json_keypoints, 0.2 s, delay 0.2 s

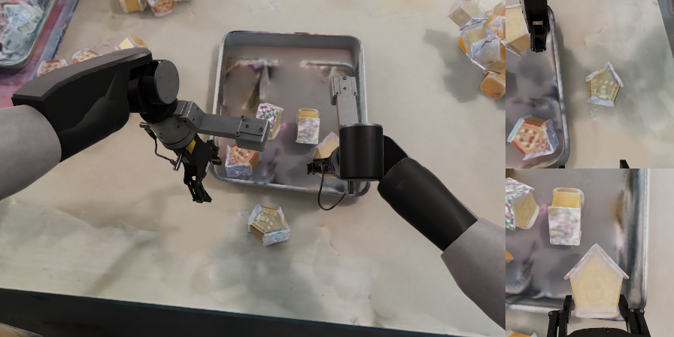R 574 -68 79, 39 3 -92, 7 -100 0, 59. L 513 158 113, -1 -27 -96, -99 14 -3, 70. Camera 114 38 874, 49 5 -87, 11 -99 0
{"right": {"points": [527.1, -71.6, 189.9, 570.8, -28.9, 79.3, 576.5, -107.4, 79.3]}, "left": {"points": [513.4, 190.8, 228.0, 468.1, 164.0, 111.2, 557.1, 151.6, 114.1]}}

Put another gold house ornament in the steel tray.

{"right": {"points": [530.1, -66.3, 143.0, 576.0, -47.5, 32.1, 575.5, -85.9, 32.0]}, "left": {"points": [492.3, 198.0, 232.0, 440.5, 191.9, 114.8, 524.1, 157.7, 114.5]}}
